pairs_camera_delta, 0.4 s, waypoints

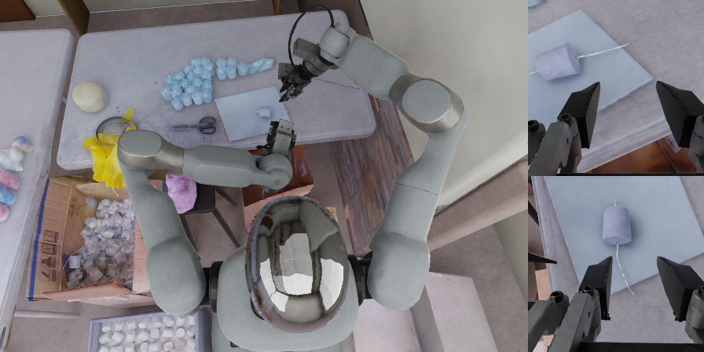R 61 -278 1135, -47 28 84, 9 -93 36, 39. L 70 -169 1146, 15 -55 82, 96 28 2, 49. Camera 1064, -1 -36 -93

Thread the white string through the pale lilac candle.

R: position x=-1 y=+2 z=+1 rotation rx=-0.2 ry=+0.1 rz=-0.3 grip=+1 | L: position x=+0 y=+0 z=+0 rotation rx=+0.0 ry=+0.1 rz=+0.0 grip=+1
